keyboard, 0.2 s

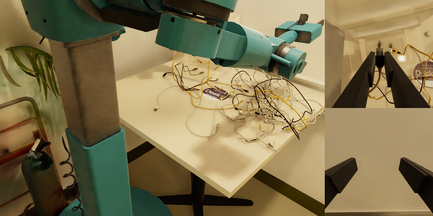R 609 298 1140, 74 -15 66, 65 -11 -76, 71. L 141 452 1316, 25 91 33, 73 5 -68, 15. Camera 616, 0 53 85, 100 0 0

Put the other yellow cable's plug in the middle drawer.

L> d6 f3 w32 q9 l3 x15
